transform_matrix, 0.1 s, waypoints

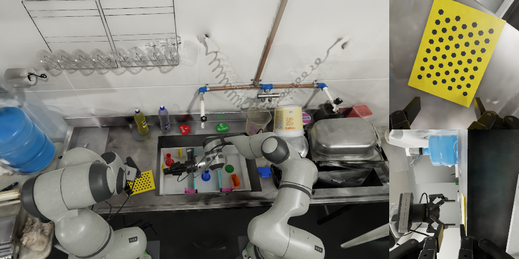R 430 151 29, -17 99 0, -1 0 -100, 29. L 350 364 31, 0 0 -100, -83 -56 0, 84. Camera -122 16 1250, 56 -3 -83, -5 -100 0
right matrix: 0.985 -0.011 -0.170 0.430 0.170 -0.004 0.985 0.151 -0.011 -1.000 -0.002 0.029; gripper: 0.029
left matrix: 0.559 -0.829 0.004 0.350 -0.829 -0.559 -0.001 0.364 0.003 -0.003 -1.000 0.031; gripper: 0.084

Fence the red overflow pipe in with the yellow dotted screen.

right matrix: 0.978 -0.011 -0.209 0.421 0.209 -0.001 0.978 0.152 -0.011 -1.000 0.001 0.025; gripper: 0.030
left matrix: 0.526 -0.851 0.002 0.351 -0.851 -0.526 -0.001 0.368 0.002 -0.001 -1.000 0.035
